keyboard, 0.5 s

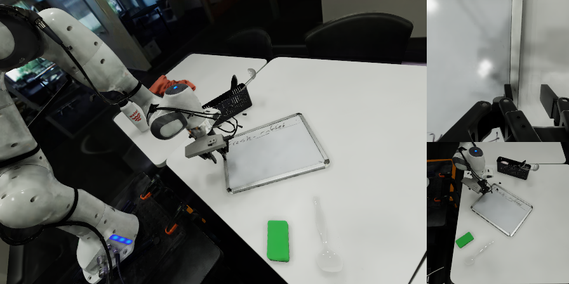R -237 594 549, 0 100 -2, -100 0 -4, 38. Camera 642, -29 64 71, 91 41 0

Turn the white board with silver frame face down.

> f12 x1
